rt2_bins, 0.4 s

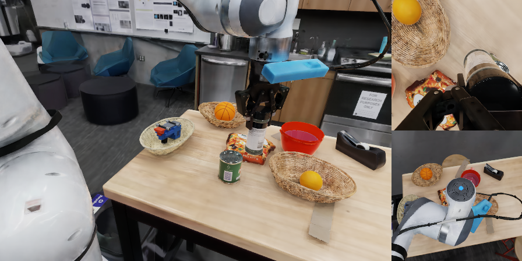R 456 -156 195, 0 -1 -100, -82 57 -1, 52. Camera -99 -320 482, 73 47 -49, 55 -84 2

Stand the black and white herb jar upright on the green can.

0 128 164 116 129 124 125 221
